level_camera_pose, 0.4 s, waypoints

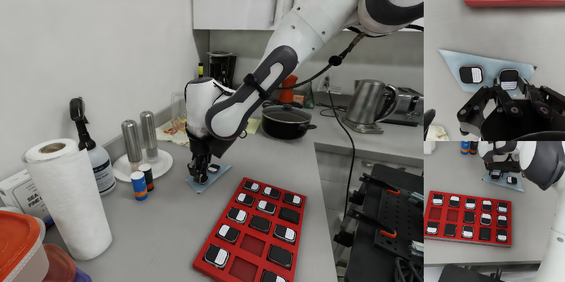R -32 462 583, -1 100 1, -46 0 -89, 41. Camera 483, 1 48 88, 100 -2 0
R492615396499600501454500411041

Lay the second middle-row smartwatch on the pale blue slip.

R491616395500600500455500411001
